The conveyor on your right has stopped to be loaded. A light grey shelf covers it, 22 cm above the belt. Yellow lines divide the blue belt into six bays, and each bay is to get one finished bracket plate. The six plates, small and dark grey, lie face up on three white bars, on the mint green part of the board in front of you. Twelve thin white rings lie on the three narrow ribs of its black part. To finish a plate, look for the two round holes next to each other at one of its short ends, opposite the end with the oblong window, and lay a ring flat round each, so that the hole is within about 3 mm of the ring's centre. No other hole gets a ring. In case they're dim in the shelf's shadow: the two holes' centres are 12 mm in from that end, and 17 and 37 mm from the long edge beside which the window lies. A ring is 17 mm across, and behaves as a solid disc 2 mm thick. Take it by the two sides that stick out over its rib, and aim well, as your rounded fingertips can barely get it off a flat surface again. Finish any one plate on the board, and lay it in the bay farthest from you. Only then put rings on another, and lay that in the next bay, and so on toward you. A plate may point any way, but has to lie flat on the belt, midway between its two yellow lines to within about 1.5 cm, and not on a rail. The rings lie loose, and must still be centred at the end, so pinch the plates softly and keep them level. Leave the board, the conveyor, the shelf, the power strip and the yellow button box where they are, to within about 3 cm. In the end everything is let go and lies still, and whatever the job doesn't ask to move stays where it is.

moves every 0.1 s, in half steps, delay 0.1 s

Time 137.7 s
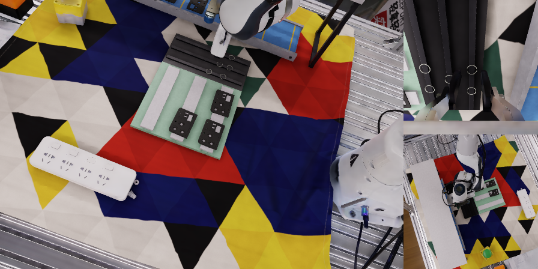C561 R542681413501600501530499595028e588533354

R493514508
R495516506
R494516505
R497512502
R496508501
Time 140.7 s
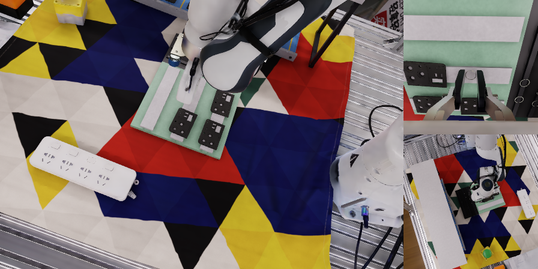C561 R520679371500600497529503596015e584529339

R469484383506502501500
R478488404506502501500
R489494438506502501500
R498502464507502500500
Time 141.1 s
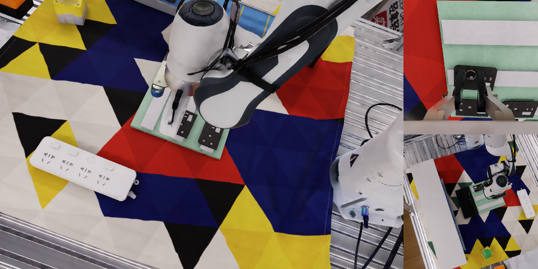C561 R513680352500600497529503596015e581529333

R505506484507502500500
R509510496507502500500
R510510500506502498500
R510508500506502498500
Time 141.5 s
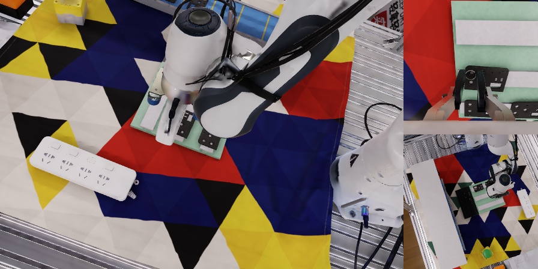C561 R512680348500600497530503595015e581529331

R508506501506502498500
R507502502507502500500
R506500501506502501500
R506500501506502501500
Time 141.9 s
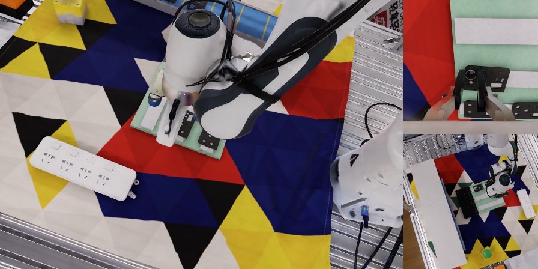C561 R512681348500600498530502595015e580530332

R508500501
R508500501
R506500501
R503498500
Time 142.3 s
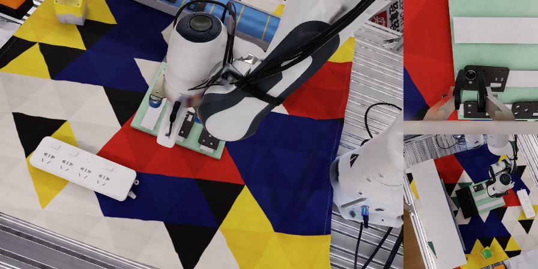C561 R513681348500600499530501595015e580530331

hold
R500496500
R500496500
R500496500
R500496500
R500496500
R500496500
R500496500
R500496500
R500496500500500500514
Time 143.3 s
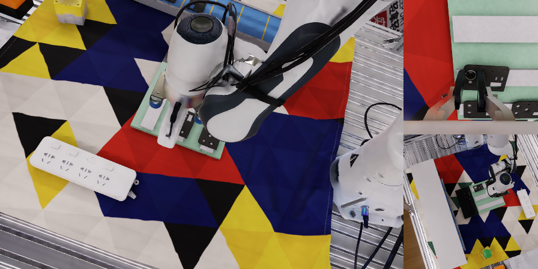C561 R513681348500600500531500595015e580530331

R500496500500500500512
R500496500500500500507
hold
hold
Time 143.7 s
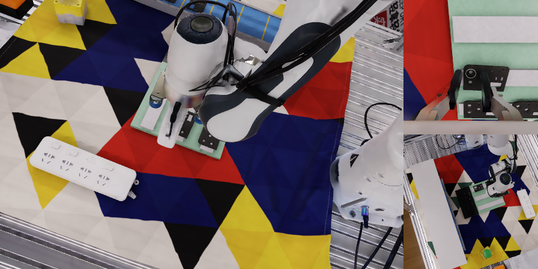C561 R513681348500600500531500595026e580530331

hold
R503490500
R506484501
R516476515
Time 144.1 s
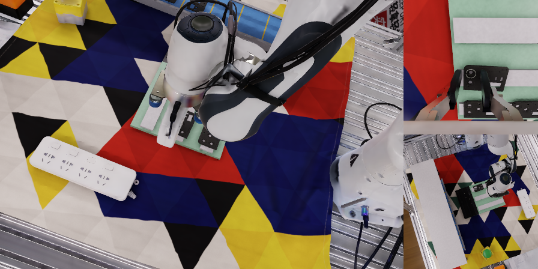C561 R512680348499600500531500595026e581529331

R530472530
R551476557
R570480580
R592490608
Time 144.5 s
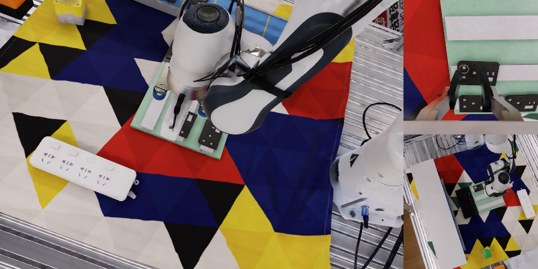C561 R515677353499600500532500595026e584527332

R605496626
R608502629
R603506626
R584506604
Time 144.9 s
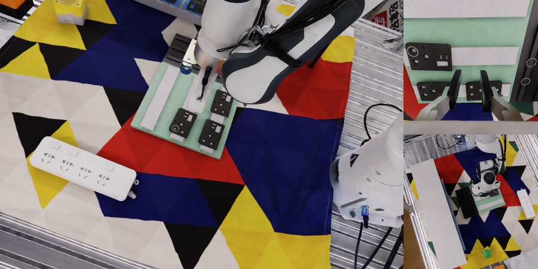C561 R530677371501600501532499595026e590525336

R568506587
R547504559
R531502541
R518502524
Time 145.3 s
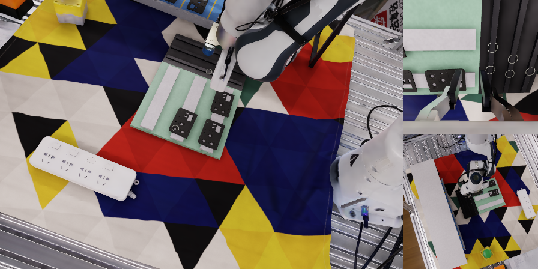C561 R541677385502600501531499595026e593525341

R510502517
R504502509
R502502506
R501502504
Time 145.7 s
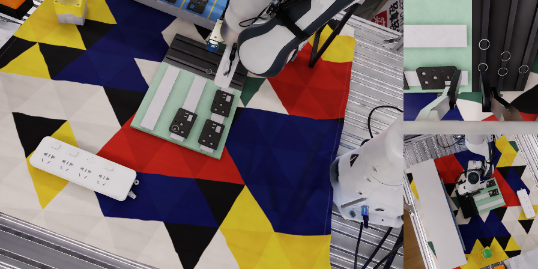C561 R543677387502600501531499595026e594525342

R501502504
R501502504
R502502503
hold
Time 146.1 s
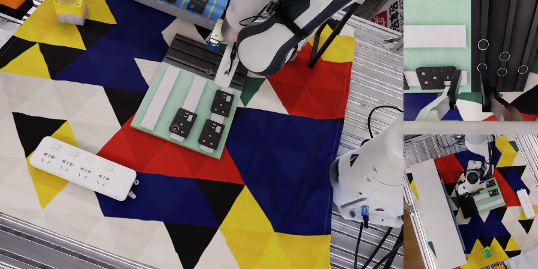C561 R543677387501600500531500595026e594525342

hold
R498502497
R495502496
R496502498
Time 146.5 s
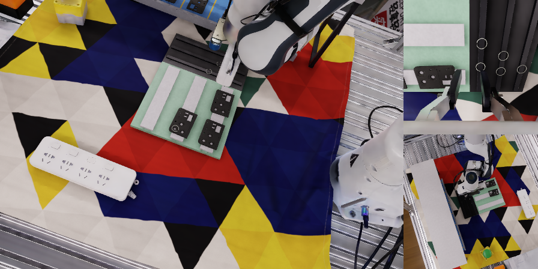C561 R543677388500600500531500595026e594525342

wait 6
R494502505
R487502510
R474506522
R461508535
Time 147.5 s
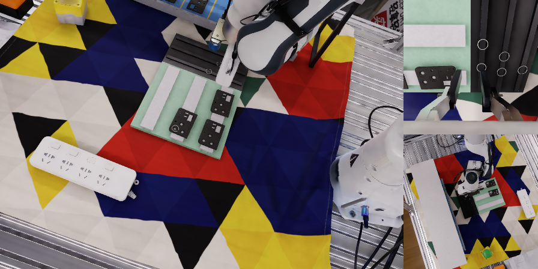C561 R543677388499600500531500595026e594525342

R453516543
R451526547
R462536539
R472542529496500495500
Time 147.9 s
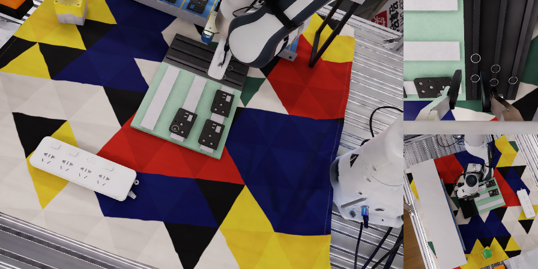C561 R537677393498600501531500595026e591527344

R485542516496500495500
R490536510
R492526506
R492516506
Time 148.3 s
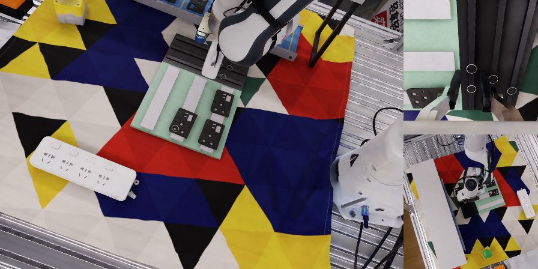C561 R535681395499600500531500595026e587530347

R492512506
R493510508
R495510506
R496512505
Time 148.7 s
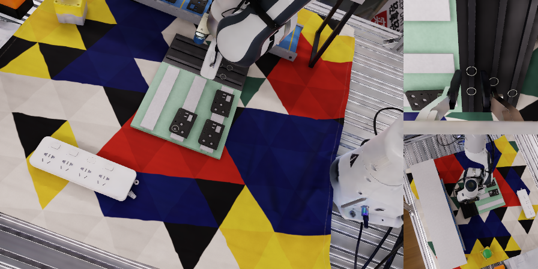C561 R535682395499600500531500595026e586531348

R498512501
R500508500
R500504500
hold
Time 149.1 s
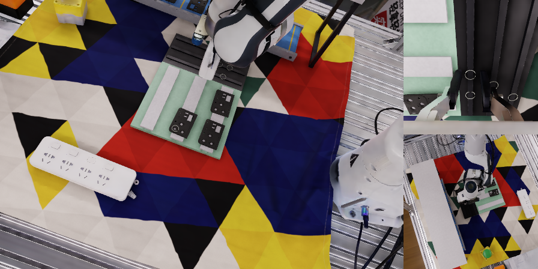C561 R535684395500600500531500595026e585532349

hold
R502496499
R500496497
R500496497
R500496497
R502496499
R502496499
R502496499
R502496499
R503496498
R503496498
R503496498500500500485
R503496498500500500486
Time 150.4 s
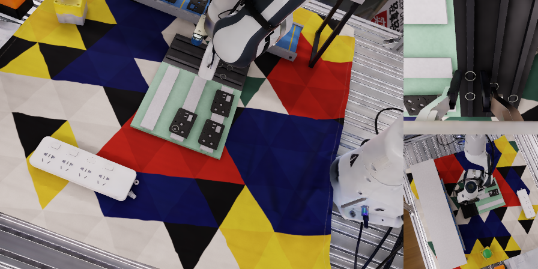C561 R534684396500600500531500595023e585532349

R503496498500500500492
R503496498
R503496498
R502498499
R502490499500500500507
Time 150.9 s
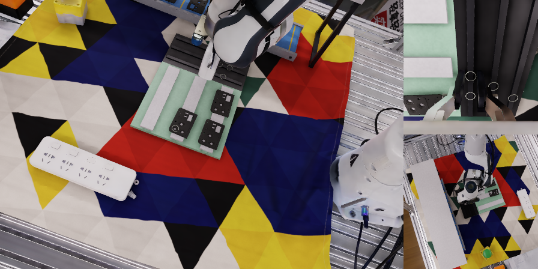C561 R534684395500600500531500595015e585532349

R502484499
R500478500500500500505
R502474499
R499470488
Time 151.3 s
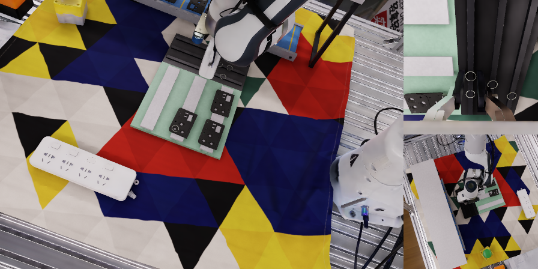C561 R534682396499600500531500595015e586531348

R496468475
R486472445
R474478417
R461486382
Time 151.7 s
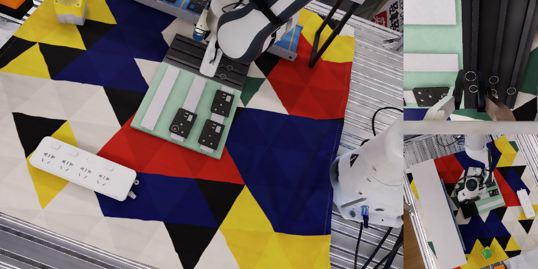C561 R533678393498600500530501595015e589529345

R453492358
R449496346
R447500344
R451502359
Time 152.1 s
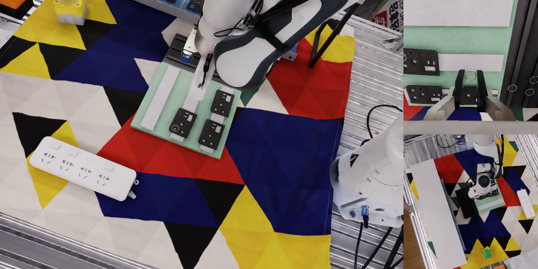C561 R526677372499600498530502595015e588526338

R453504372
R462506401
R470508420
R477514450
